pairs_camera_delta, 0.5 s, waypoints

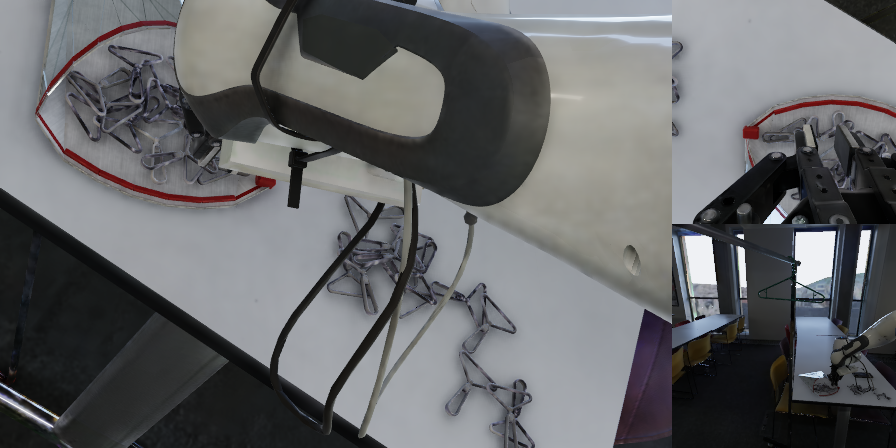R -89 -55 785, -47 39 79, -88 -18 -43, 22. Camera 696, 47 -44 -76

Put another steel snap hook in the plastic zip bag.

position x=+76 y=+62 z=+6 rotation rx=-0.9 ry=+0.0 rz=+1.1 grip=+9
